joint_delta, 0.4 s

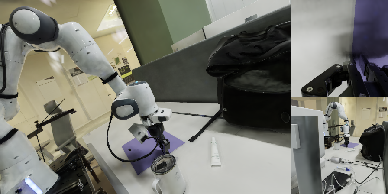R joints -17 43 -1 -127 22 169 -29, 477 -173 14, 2 5 -100, 20 98 6, 16. Camera 197 -704 415, 48 85 -21, 76 -52 -38

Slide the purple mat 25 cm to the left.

R543489503463515511538500
